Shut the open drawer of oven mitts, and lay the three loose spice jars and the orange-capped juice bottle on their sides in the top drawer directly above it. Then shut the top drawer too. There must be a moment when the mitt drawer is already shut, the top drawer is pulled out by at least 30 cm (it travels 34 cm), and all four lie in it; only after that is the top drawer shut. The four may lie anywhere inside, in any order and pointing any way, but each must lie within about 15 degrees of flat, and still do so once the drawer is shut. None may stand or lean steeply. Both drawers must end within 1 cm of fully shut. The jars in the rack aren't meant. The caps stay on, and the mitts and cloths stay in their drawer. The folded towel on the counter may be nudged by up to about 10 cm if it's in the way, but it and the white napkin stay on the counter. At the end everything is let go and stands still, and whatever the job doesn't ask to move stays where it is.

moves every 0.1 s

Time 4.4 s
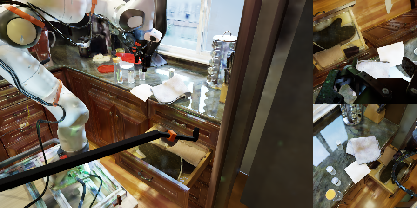C531 R478598504490597522450476583088e395528410

R500506492500499501460
R500513484501499501460
R501527465502497505460
R502539449503495508460
R501549437504494511460
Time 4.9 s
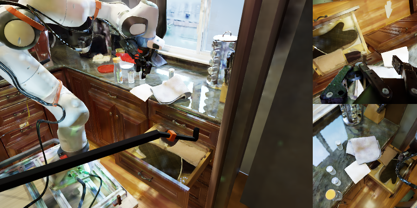C531 R479604498485596522449474582055e395528409

R499555431505494514460
R496559432505494516460
R494561435505494517464
R495565440505494516474
R496568444505494515483
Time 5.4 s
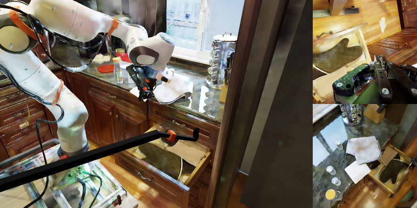C531 R480628471465590526451459576004e401528408

R498572448505494512493
R501575451505494509500
R504579455505494504500
R504581458505495500500
R504584463506496495500
